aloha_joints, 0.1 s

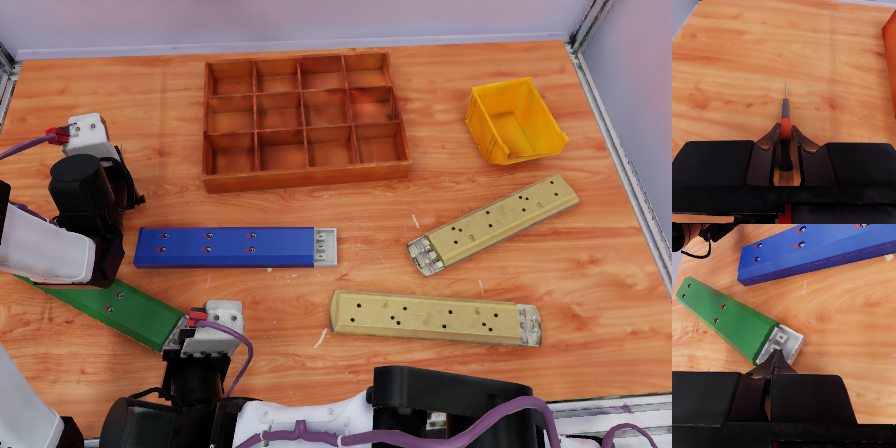R joints 85 129 79 4 58 68, 172 193 27, 87 28 -39, 11 -91 -41, 0. L joints 0 113 36 58 -15 -4, 451 342 26, 91 25 -33, 26 -97 0, 13. Camera 7 -1 697, 46 -2 -89, -1 -100 2
[-0.005, 1.973, 0.632, 1.009, -0.255, -0.078, 0.15, 1.478, 2.255, 1.375, 0.067, 1.008, 1.189, 0.00]

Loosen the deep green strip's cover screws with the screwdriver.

[-0.010, 1.982, 0.627, 1.051, -0.260, -0.071, 0.00, 1.476, 2.287, 1.366, 0.020, 0.969, 1.182, 0.00]
